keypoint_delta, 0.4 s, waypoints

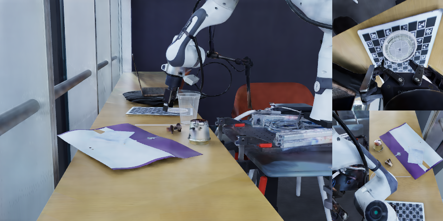R 9 307 1632, -19 98 6, -28 0 -96, 87. Camera 323, 0 19 98, 100 0 0

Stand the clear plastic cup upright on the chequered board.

R496451494504501504500501496
